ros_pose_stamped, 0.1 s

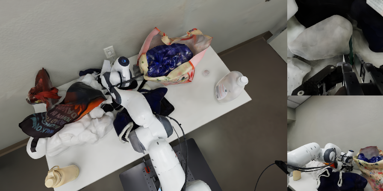R 858 63 16, 27 31 -91, 82 -57 6, 17. Camera 287 60 1081, 30 -14 -94, -43 -90 0
pose: {position: {x: 0.8584, y: 0.0628, z: 0.0165}, orientation: {x: -0.863, y: -0.460, z: -0.197, w: 0.072}}
gripper: {position: 0.0166}

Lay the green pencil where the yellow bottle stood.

pose: {position: {x: 0.8635, y: 0.0642, z: 0.0114}, orientation: {x: -0.861, y: -0.464, z: -0.200, w: 0.063}}
gripper: {position: 0.0160}
